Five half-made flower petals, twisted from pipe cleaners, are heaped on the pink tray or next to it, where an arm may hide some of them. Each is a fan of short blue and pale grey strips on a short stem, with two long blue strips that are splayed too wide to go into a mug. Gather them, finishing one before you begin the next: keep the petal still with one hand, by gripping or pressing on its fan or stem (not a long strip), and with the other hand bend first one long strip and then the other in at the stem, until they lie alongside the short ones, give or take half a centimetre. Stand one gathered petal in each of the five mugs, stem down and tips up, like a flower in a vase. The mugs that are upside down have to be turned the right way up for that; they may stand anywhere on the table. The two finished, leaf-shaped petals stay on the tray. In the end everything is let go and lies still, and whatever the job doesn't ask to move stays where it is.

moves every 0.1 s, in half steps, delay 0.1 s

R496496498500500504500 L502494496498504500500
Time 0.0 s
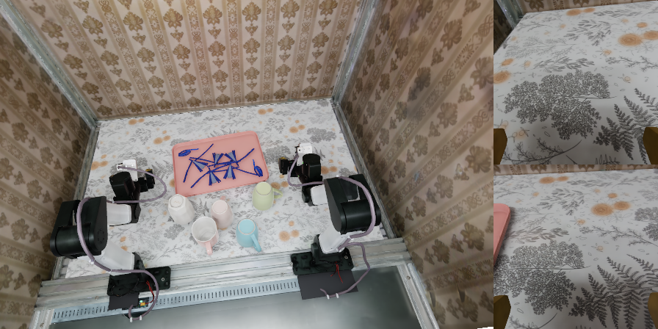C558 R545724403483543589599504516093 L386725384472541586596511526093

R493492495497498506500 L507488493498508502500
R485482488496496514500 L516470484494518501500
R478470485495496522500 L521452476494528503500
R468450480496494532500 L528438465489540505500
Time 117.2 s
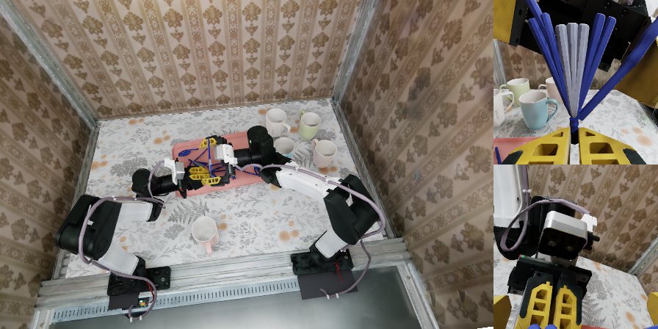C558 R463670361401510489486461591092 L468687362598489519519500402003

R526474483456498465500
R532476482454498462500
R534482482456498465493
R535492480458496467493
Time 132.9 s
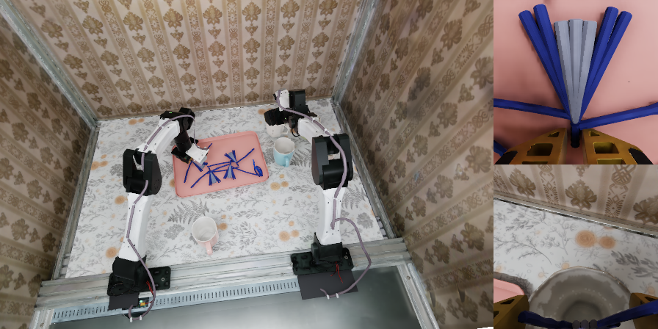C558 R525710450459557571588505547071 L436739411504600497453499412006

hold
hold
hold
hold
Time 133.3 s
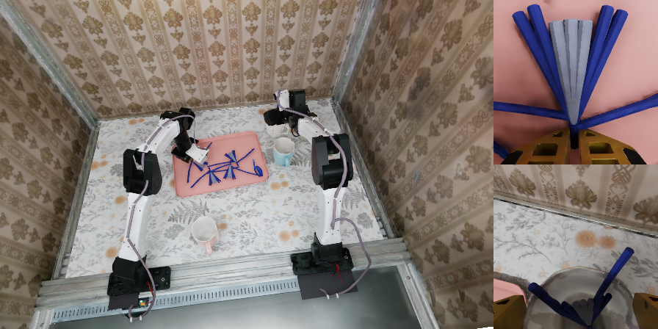C558 R525710450459557571588505547072 L436739411504600497453499412003

R500498500500500500521
R500496500500500500521
R500492496500500500511
R503490494
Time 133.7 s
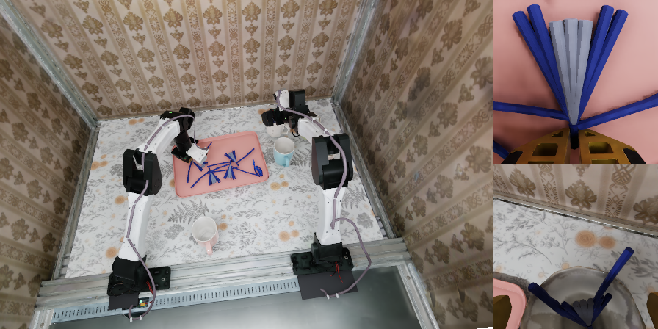C558 R525710450459557571588505547092 L436739411503600497453499412003

R505484489 L502490498
R508476483 L502484500502500498498
R511462473 L502470500504500496498
R514442465 L502458500508500497498
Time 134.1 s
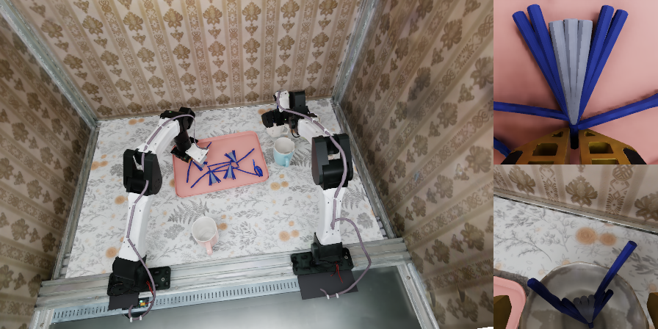C558 R525712449459558570588505547092 L436739411503600497453498412003

R514418453506496503500 L508440499511496491498
R512400445507492505500 L514424500516492486498
R500396432511484509500 L524414499519486474498
R487404422511478511500 L536408502522480464498
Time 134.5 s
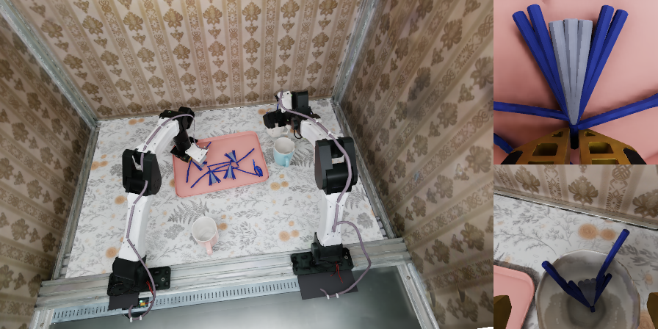C558 R527706444458557570588506547092 L436737410503600497454499411003

R472420412511468513500 L547416510523474456498
R462428409513464514500 L553426514524470450498
R466440428513468512500 L542440517521474458498
R462440429516466514500 L542438517521474456498
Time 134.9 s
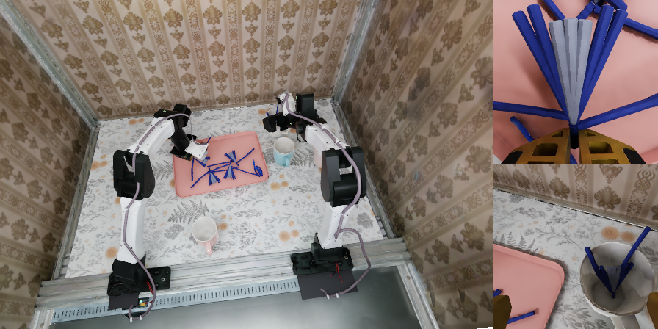C558 R524699433447553566582511557092 L441730408517599502464509407003

R454436426522462517500 L546432519522474452498
R458438433522466515500 L540432517521478456498
R454436428526462517500 L543422513521478454498
R448434426530460520500 L545416507520478450498
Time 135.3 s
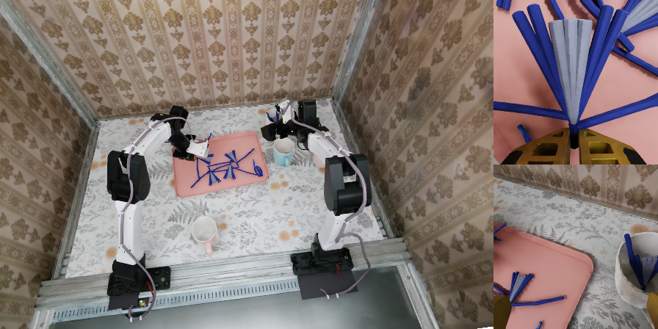C558 R519698423436548560573515566092 L445728407530595507476515404003

R454442432526464517500 L540422505517482454498
R448444427526462517500 L540416499516484450498
R443446421530458520500 L543412493514486445498
R450450428526464515500 L537418492514488451498
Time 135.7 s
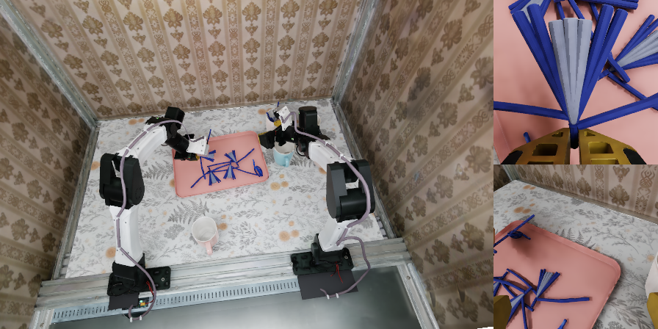C558 R514697414425539552562518576092 L448724404544589511488518402003

R449452424528462517500 L540412489514490449498
R445448421530460520500 L542406485514490445498
R454452426528464517500 L536414484514492451498
R451452422528462519500 L538408484514490447498
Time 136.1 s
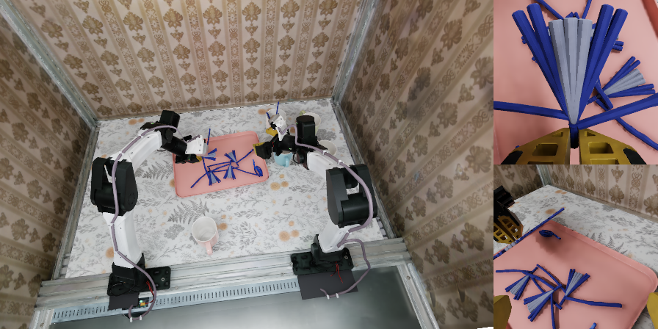C558 R508698404415531542549517586092 L452719399558581512497517402003

R449450418528460521500 L542404483515490443498
R456452426524464519500 L536412484514492449498
R455452422524464521500 L536406484514492447498
R455452416525462523500 L538400482515492443498
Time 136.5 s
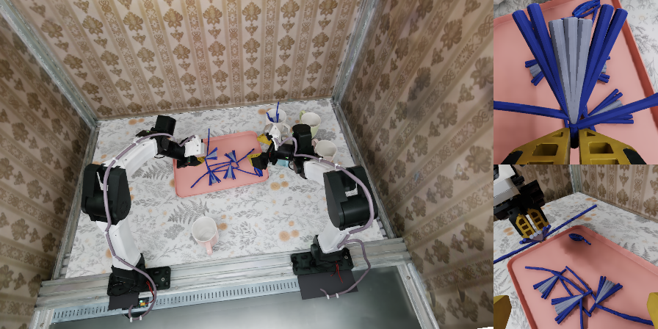C558 R501698395407522531534514593092 L456714395570570515506515401003

R461456423522466521500 L532408482514494449498
R459454421522464521500 L533402478514494447498
R457454418524462523500 L535396474517494444498
R462464425518468518500 L531406473516496451498
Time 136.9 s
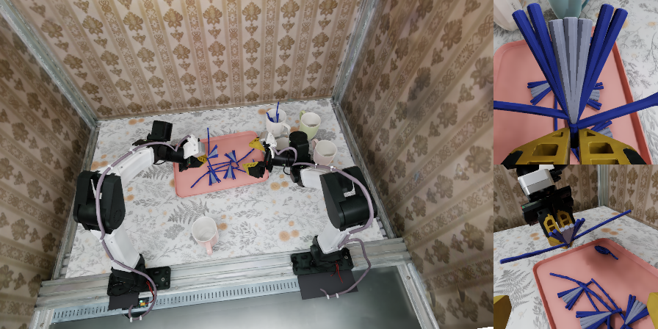C558 R495696385402511518519509598092 L460709390580556519516511402003

R459470423516466518500 L533398462514500447498
R456474424514466518500 L536392450515504443498
R465482438511472513500 L528406449514506451498
R465484441509474513500 L527404439515512453498
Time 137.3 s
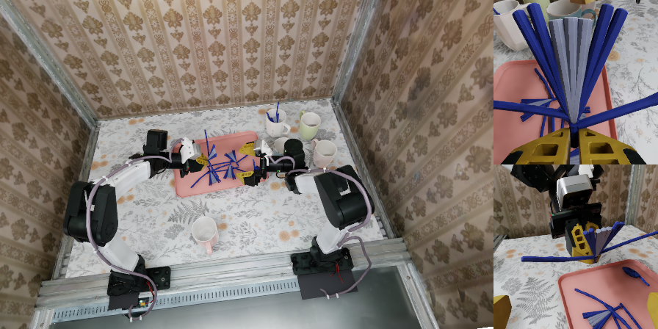C558 R488693374400502503503503600092 L462705384588541523524504403003

R466482450509478511500 L528402433515516453498
R464486449507480511500 L527410423513518455498
R476488463505486507500 L523418440516516464498
R479490473504490504500 L518420446518514468498
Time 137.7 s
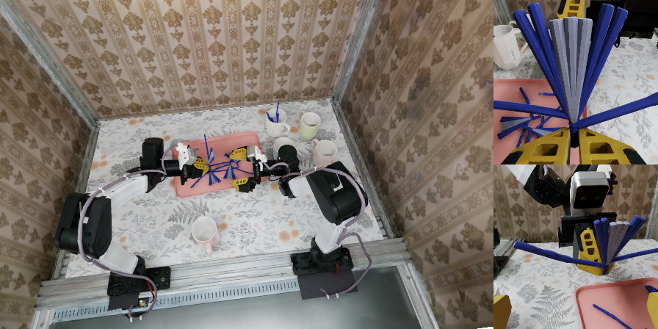C558 R483691368400496493493498600092 L464700377594527521523496403003

R480492480502492504500 L514426447519514472498
R476494481500492502500 L513432443517514474498
R478494483500494502500 L512434447519514476498
R481492490 L512438451519514478498
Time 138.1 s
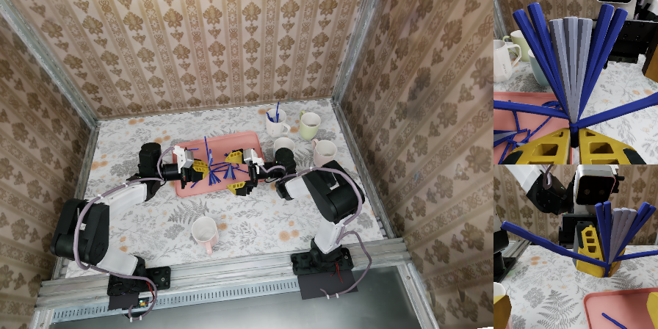C558 R480691364401495488488497599092 L466696372596518520521493403003

R485490494 L509444455520514480498
R484492500 L507446457520512482498
R482490502 L507446455520512484498
R479490504 L507446455520512484498
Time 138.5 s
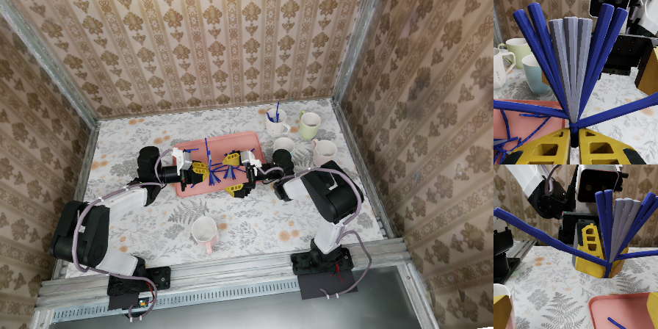C558 R478691362401495486486497599092 L467695369597513518520490402003

R479490506 L507448455520512484498
R483490508 L505454460520512486498
R487490511 L504456464520510488498
R491490511 L504458468521510490498
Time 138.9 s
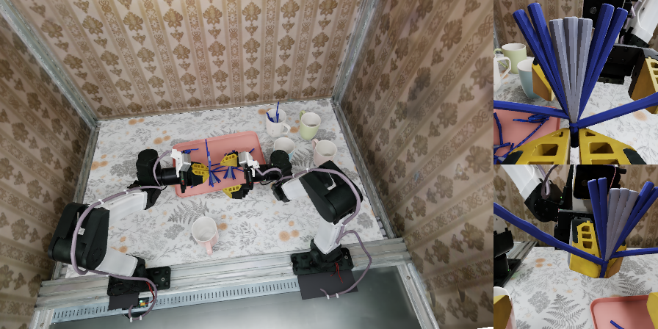C558 R477691361401494486486497599092 L467693367598509517518489402003

R491490509 L504460468521510492498
R491490509 L504462468521510492498
R491490509 L504464468521508492498
R493492507 L503466474519508494498
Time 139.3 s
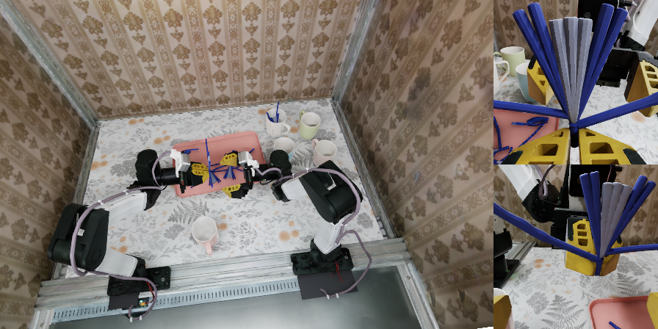C558 R476690362401494486487496599092 L467691366598508516517491402003

R496498504 L502474486515504496498
L500484496510502497498
L500494500506500499498
hold
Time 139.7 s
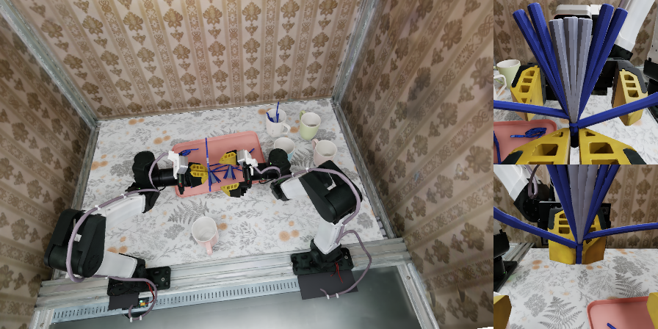C558 R475690363401494487488497599092 L468688363599504514514497401003

R500496500
R500494500
R500494498
R500496498
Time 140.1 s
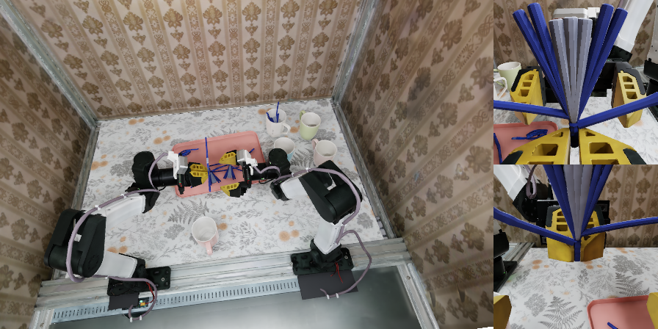C558 R475690363401495487488498599092 L468687363599504513514498401003

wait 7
R492496499500496502500
R482494498
R460492497
R444496497498496502500
R430502500
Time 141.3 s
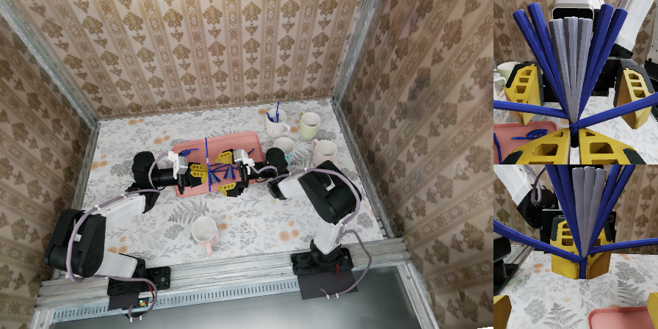C558 R471687361402493484485494599092 L468687363599504513514498401003

R425512505493500495500
R437512509493504495500
R450508512495506493500
R470504515497508494500
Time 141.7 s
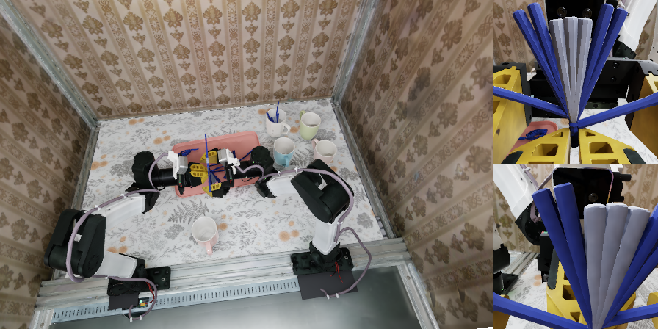C558 R461683359402491481482492598092 L468687363599504513514498401003

R484500516501506494500
R494492513506506497500
R499482510514506498500
R503474506526506501500
